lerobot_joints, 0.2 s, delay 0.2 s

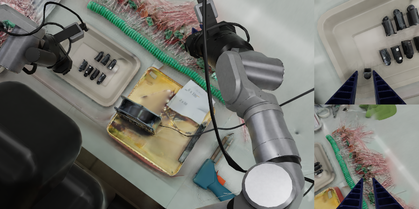R joints -97 -62 97 -87 54 -28 57, 518 -67 219, 35 61 -71, 87 -50 -1, 20. L joints -60 73 -90 -129 39 59 19, 279 221 32, 27 -5 -96, -32 -95 -4, 30. Camera 156 -201 1197, 14 10 -98, 58 -81 0
{"right_j1.pos": -97.2, "right_j2.pos": -62.0, "right_j3.pos": 97.4, "right_j4.pos": -87.1, "right_j5.pos": 54.2, "right_j6.pos": -27.7, "right_j7.pos": 57.2, "right_grip.pos": 19, "left_j1.pos": -60.2, "left_j2.pos": 72.6, "left_j3.pos": -90.2, "left_j4.pos": -128.7, "left_j5.pos": 39.0, "left_j6.pos": 59.3, "left_j7.pos": 19.2, "left_grip.pos": 29}

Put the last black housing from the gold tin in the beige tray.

{"right_j1.pos": -97.2, "right_j2.pos": -62.0, "right_j3.pos": 97.4, "right_j4.pos": -87.1, "right_j5.pos": 54.2, "right_j6.pos": -27.7, "right_j7.pos": 57.2, "right_grip.pos": 19, "left_j1.pos": -42.9, "left_j2.pos": 77.9, "left_j3.pos": -90.7, "left_j4.pos": -135.0, "left_j5.pos": -0.2, "left_j6.pos": 54.1, "left_j7.pos": 3.0, "left_grip.pos": 30}
